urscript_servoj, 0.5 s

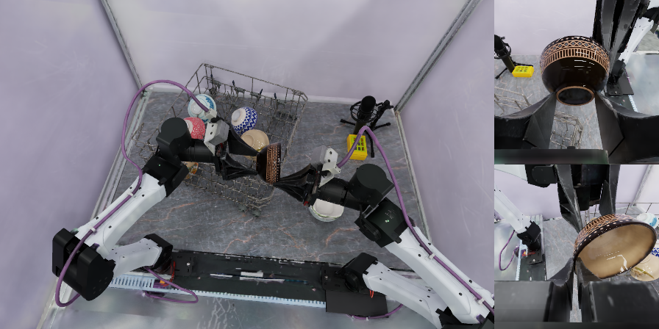R joints 44 47 49 -3 -32 0, 149 -28 344, 23 97 -1, 97 -23 -1, 5. L joints -26 62 51 14 63 -4, 202 35 344, 1 -100 3, -100 -1 1, 53. Camera -161 27 940, 51 4 -86, 9 -100 1
servoj([0.7648, 0.8245, 0.8536, -0.0490, -0.5662, 0.0034]) # right
rq_move(241) # right
servoj([-0.4534, 1.0811, 0.8979, 0.2507, 1.1013, -0.0663]) # left
rq_move(99) # left

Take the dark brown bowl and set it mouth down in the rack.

servoj([0.7620, 0.8247, 0.8521, -0.0450, -0.5702, 0.0027]) # right
rq_move(177) # right
servoj([-0.4537, 1.0806, 0.8926, 0.2538, 1.1011, -0.0652]) # left
rq_move(220) # left
